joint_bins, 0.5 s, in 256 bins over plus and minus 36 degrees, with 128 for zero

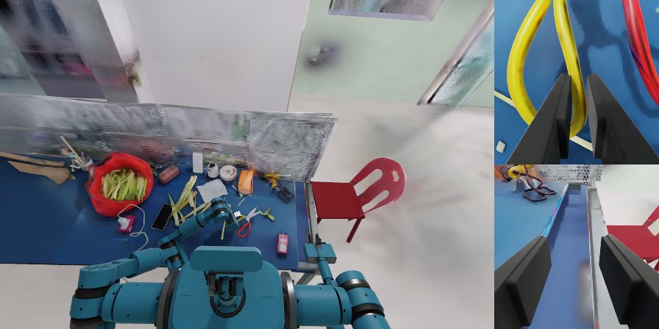R joints 69 -90 76 115 -31 -29 -152, 380 -424 78, 93 -1 -37, 0 -100 2, 34. L joints -119 -106 150 -91 -18 100 -3, 460 10 66, 13 -26 -96, -91 -42 -1, 11. Camera -112 -31 1235, 65 -2 -76, 1 -100 3

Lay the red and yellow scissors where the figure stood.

128 128 128 128 128 128 128 122 121 129 130 123 121 134 122 15
